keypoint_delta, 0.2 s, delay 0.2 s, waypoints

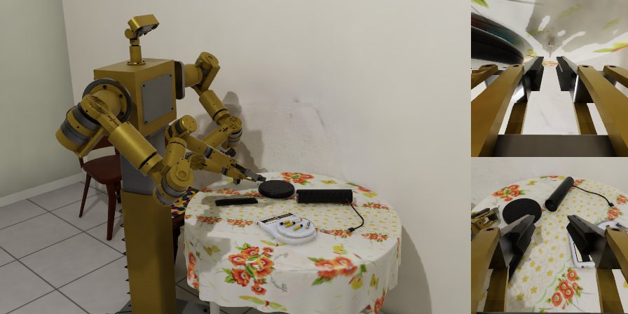R 62 703 1732, 74 55 39, 46 0 -89, 48. L 115 842 2026, 76 40 52, -56 0 83, 19. Camera 875, 0 34 94, 100 0 0

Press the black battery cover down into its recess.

R500500500497501504501501496 L496485498498501502502502495
